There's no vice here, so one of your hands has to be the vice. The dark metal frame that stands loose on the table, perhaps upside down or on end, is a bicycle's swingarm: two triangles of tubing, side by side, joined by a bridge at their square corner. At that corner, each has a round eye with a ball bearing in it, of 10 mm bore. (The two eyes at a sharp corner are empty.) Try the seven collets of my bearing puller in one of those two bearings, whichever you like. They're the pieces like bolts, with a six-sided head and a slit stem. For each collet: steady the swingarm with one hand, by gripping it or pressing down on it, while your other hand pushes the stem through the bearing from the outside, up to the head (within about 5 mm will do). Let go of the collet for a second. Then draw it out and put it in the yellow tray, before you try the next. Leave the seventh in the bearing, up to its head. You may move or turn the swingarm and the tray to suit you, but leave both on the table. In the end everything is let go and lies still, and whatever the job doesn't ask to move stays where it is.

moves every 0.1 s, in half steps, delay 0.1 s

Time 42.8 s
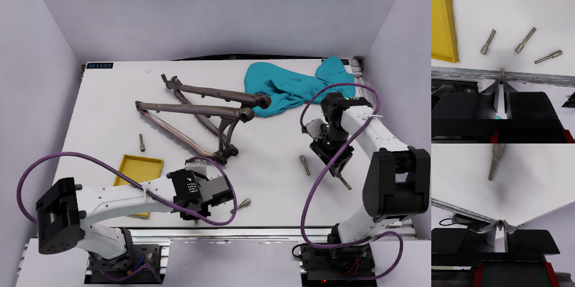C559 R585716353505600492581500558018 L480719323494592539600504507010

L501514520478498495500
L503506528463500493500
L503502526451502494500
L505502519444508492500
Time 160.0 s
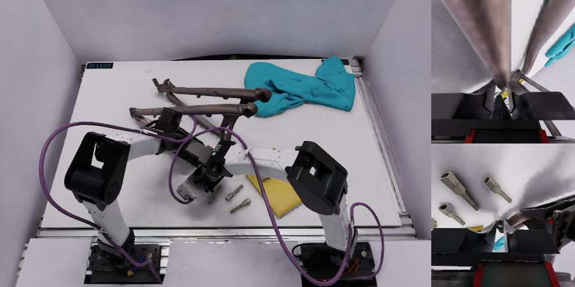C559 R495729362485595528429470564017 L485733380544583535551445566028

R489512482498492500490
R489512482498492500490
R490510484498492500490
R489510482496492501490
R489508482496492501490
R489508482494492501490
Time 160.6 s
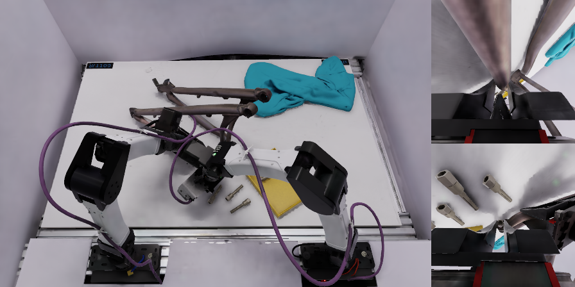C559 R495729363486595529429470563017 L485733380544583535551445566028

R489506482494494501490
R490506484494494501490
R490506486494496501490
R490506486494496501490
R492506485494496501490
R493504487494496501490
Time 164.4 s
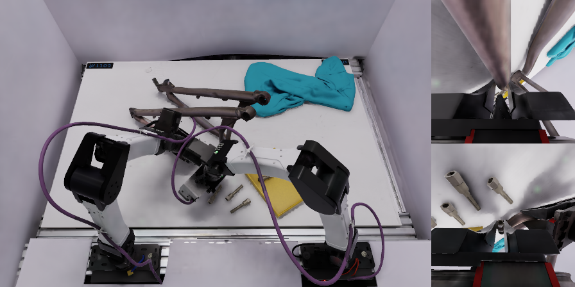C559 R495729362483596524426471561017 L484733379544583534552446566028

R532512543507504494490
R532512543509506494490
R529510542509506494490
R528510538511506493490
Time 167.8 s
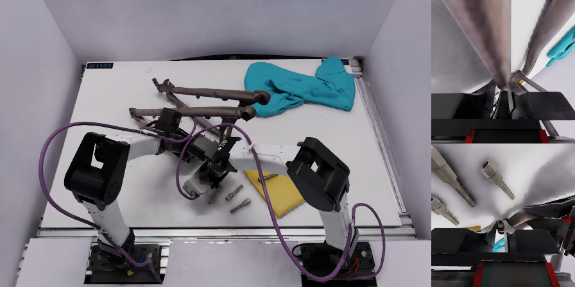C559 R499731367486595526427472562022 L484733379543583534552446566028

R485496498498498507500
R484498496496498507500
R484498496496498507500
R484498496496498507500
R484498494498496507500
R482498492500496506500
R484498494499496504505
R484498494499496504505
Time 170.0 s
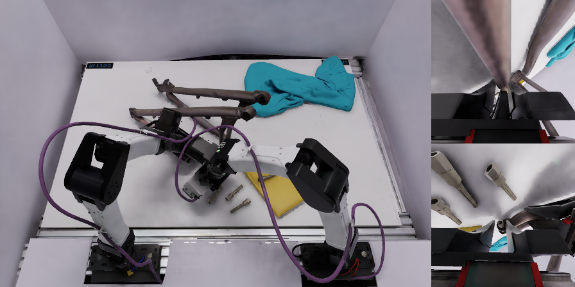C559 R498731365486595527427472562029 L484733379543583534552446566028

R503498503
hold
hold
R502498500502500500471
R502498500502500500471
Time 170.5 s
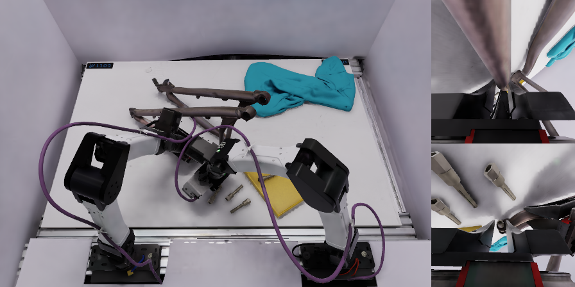C559 R498731365486595527427472562024 L484733379543583534552446566028

R502498500502500500482
R502498501500500500484
R502500500500500500484
R502500500500500500484
R500498500501500498490
R500496502503500497490
R495494495
R491492488
R485492481
R479490474504502499490
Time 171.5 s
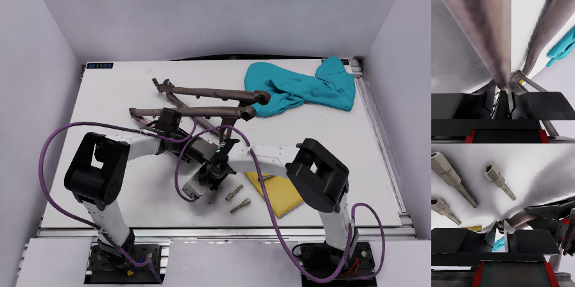C559 R498731365486595527426472561018 L484733379543583534552446566028

R474488470
R471488466505504503490
R469486467505504503490
R467486467503504505490
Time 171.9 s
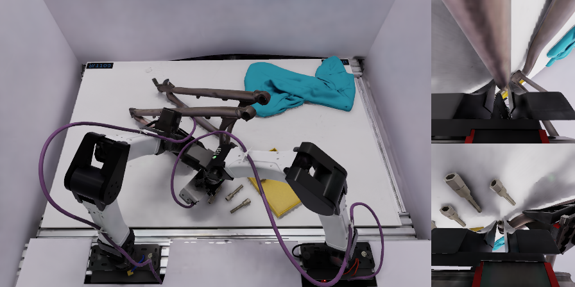C559 R495731361486595528426471560018 L484733379543583534552446566028

R467484467503506505490
R468484471504506507490
R471484476504506507490
R475484482506506507490
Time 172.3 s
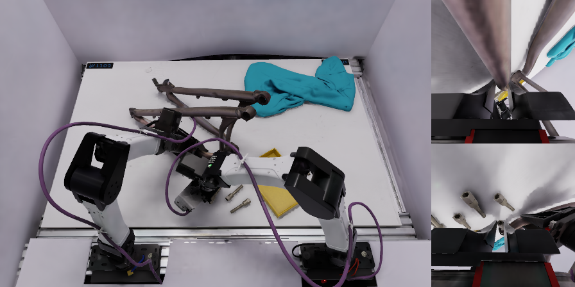C559 R492731356485595529426470560018 L484733379543583534552446566028

R476482488506506507490
R477482489506508507490
R477480491508506506490
R475480492508506506490
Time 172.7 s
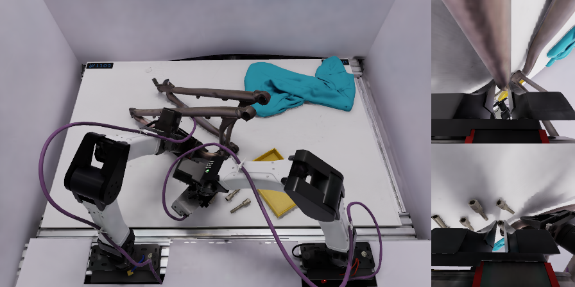C559 R490731352484594529426469560018 L484733379543583534552446566028

R476480496508506506490
R480480501508506506490
R483480504508506506490
R485482506505506505490
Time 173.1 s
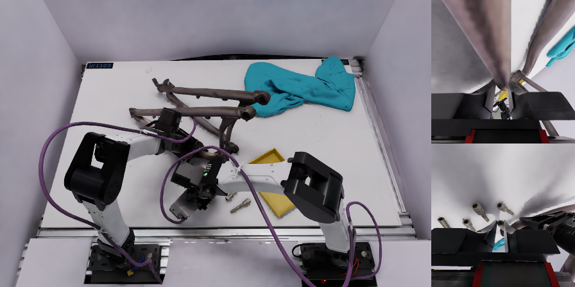C559 R489730351484594529426469560018 L484733379543583534552446566028

R485482506505506505490
R485482506505506505490
R487486505505504505490
R494494501
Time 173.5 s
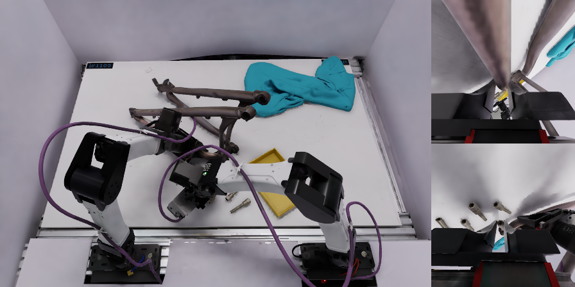C559 R487728351482593531428466560018 L484733379543583534552446566028

hold
hold
hold
hold
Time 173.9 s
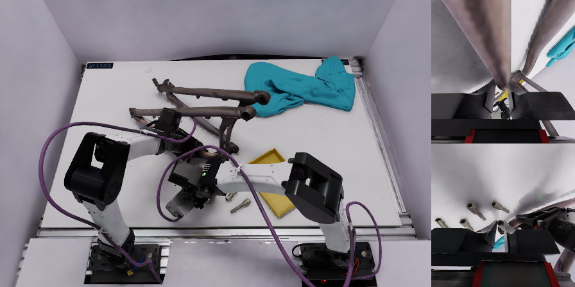C559 R487728351482593533429465561018 L484733379543583534552446566028

R509486494500500498490
R515472486499502496490
R543462483499506494490
R570452484496508493490
R571452488499508494490
R591466493496510491490
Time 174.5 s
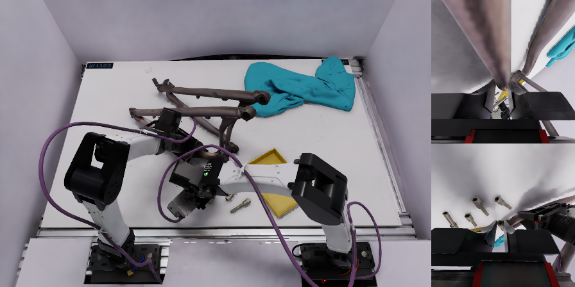C559 R490723349483593533430465562018 L484733379543583534552446566028

R604484494492512485490
R621496496491514482490
R601500499492512484490
R598496498492512485490
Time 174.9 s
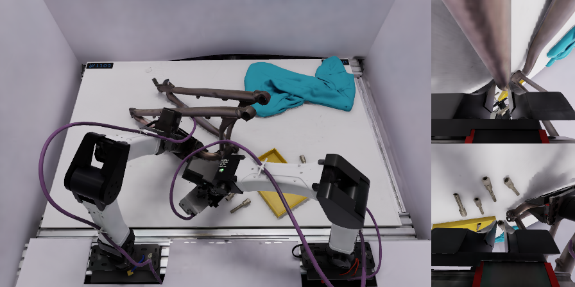C559 R501718349487594533432468565018 L484733379543583534552446566028

R598498496491512488490
R616502493490514486490
R601504493490512486490
R598510487491512488490
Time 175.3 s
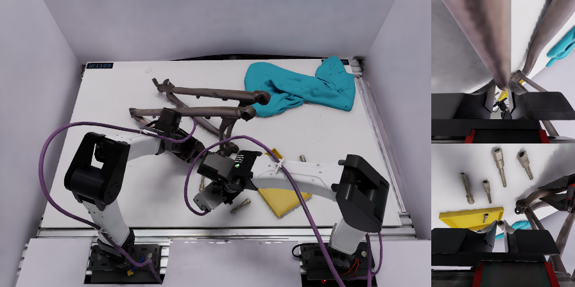C559 R513716349491594532435470570018 L484733379543583534552446566028

R597522483493510487490
R614532479492512485490
R593526483493510487490
R586530488491514490490
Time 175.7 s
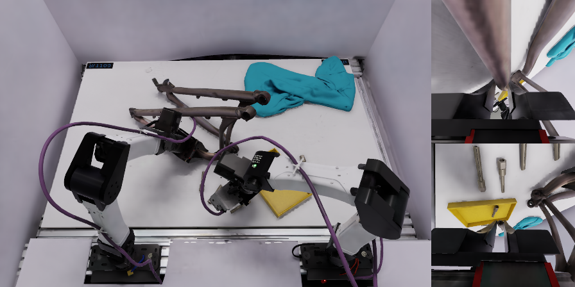C559 R525717348496595531437474573018 L484733379543583534552446566028

R586540490487518489490
R596550488484522487490
R576552497476528488490
R547548505467532492490
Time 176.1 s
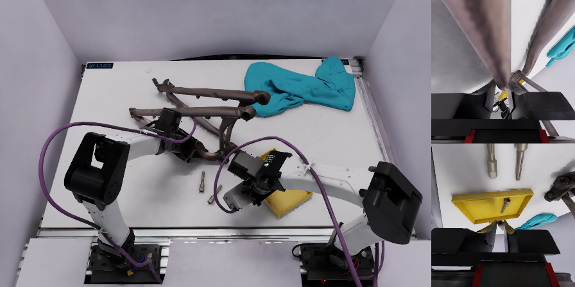C559 R537720348503596528443479579018 L484733379543583534552446566028

R521550509463530493490
R508552506463526493490
R501546498470520495490
R504538491472516497490
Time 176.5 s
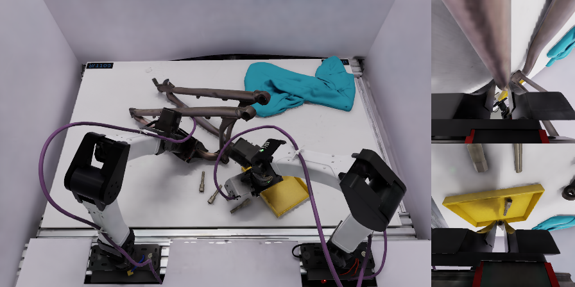C559 R539726353509598518455488588018 L484733379543583534552446566028

R509528487476512496490
R511526487480510495490
R512526482483506496490
R514530482483506496490
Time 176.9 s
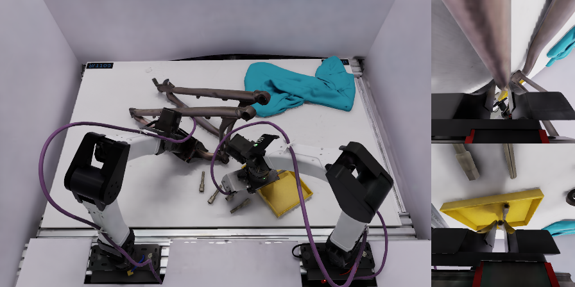C559 R538729354510599512459493591018 L484733379543583534552446566028

R514532482483506496490
R513532484484506496490
R513526486487504497490
R511520487487504499490
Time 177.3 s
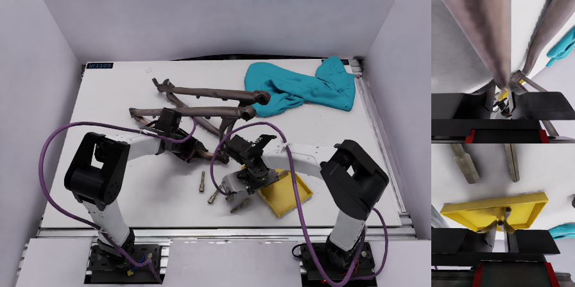C559 R538731353511599510460496591018 L484733379543583534552446566028

R511516485487504499490
R513516484487504499490
R513516484487502499490
R513514486489502497490
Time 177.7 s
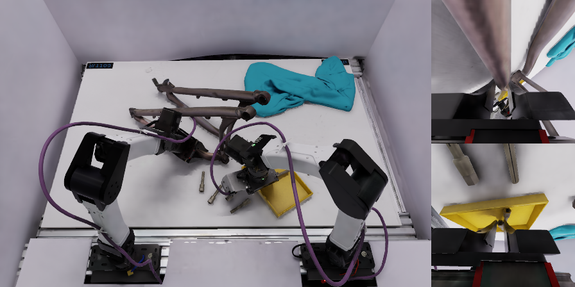C559 R538732353511599509461496592018 L484733379543583534552446566028

R511512487491500496490
R509508487493500496490
R508504490
R508502492
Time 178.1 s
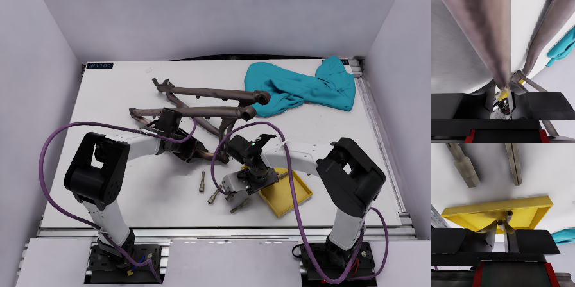C559 R538734353511599505462499592018 L484733379543583534552446566028

R507502494
R505502497
R505502497
R503502497
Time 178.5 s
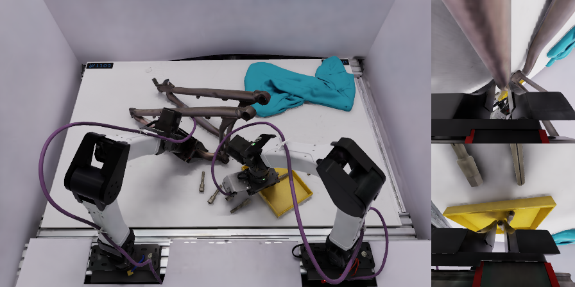C559 R539734352511599504462500592018 L484733379543583534552446566028

hold
hold
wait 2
R500500502502500500514
R500500500502500500511
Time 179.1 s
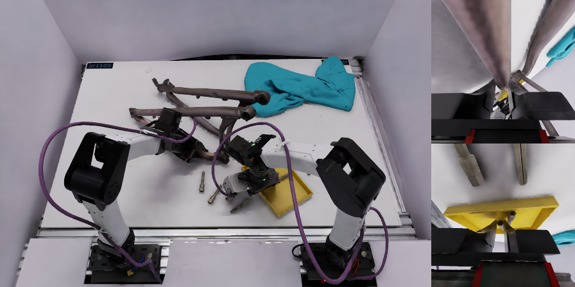C559 R539734352512599504462501592018 L484733379543583534552446566028

R500500500500500500510
hold
hold
hold
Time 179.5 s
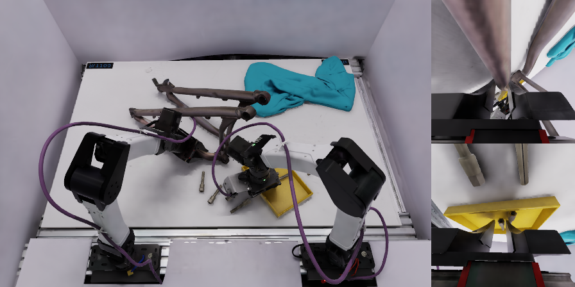C559 R539734351512599504462501592028 L484733379543583534552446566028

R498492500
R499486502
R499476502
R497464503
R491452504505496503514
R485440506507490504514
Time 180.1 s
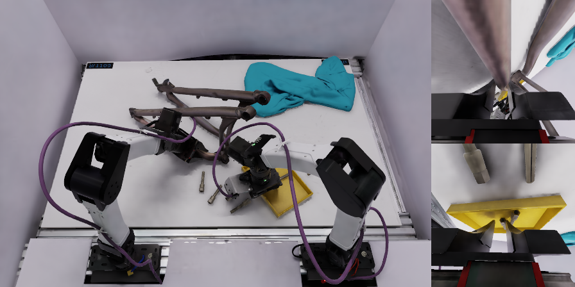C559 R541733350514599502462504592030 L484733379543583534552446566028

R475432498512476505511
R467424494516464506500
R454428489516452504500
R446436491515446502500
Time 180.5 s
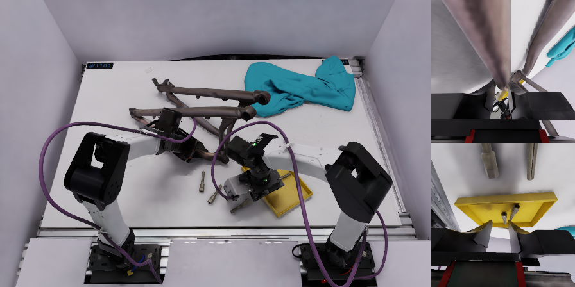C559 R539727348513599505454502589042 L484733379543583534552446566028

R434446498513446501500
R420454504510444499500
R405462508506446500500
R397474510504446499500
